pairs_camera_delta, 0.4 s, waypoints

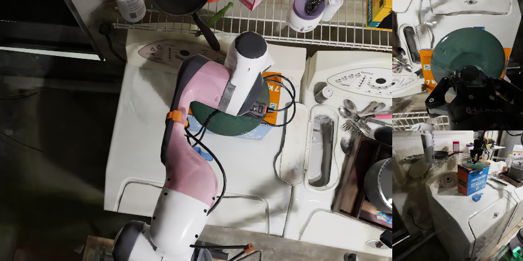R 106 -109 1139, -2 21 98, -99 -16 1, 63. Camera 1401, 0 -22 -98

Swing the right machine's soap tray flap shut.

position x=+10 y=-1 z=+10 rotation rx=-0.4 ry=+1.4 rz=-0.2 grip=+26
